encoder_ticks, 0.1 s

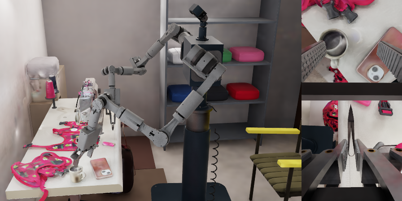R joints -53 80 67 -82 62 83 -52, 497 -72 72, -3 49 -87, 100 6 0, 12. L joints 49 85 -92 -83 -29 97 10, 600 400 87, 30 -21 -93, -54 -84 1, 81. Torso joints 103. Base. Camera 331 1684 846, -3 -94 -34, -100 3 0
1442,2956,2815,1113,2754,2987,1454,12,2610,3013,1001,1106,1715,3156,2160,81,103,0,0,2048

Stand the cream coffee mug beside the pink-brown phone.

1442,2956,2815,1113,2754,2987,1454,7,2602,3002,994,1131,1707,3145,2177,81,103,0,0,2048
